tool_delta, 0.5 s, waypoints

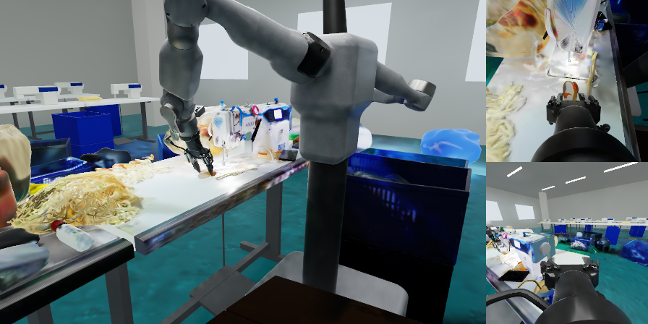R 365 159 1693, -96 27 9, 9 2 100, 88. L -137 347 1107, 22 88 42, 89 0 -46, 49. Camera 362, 0 27 96, 100 0 0

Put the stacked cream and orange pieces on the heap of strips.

R500500500500500500501 L419442323515500473458
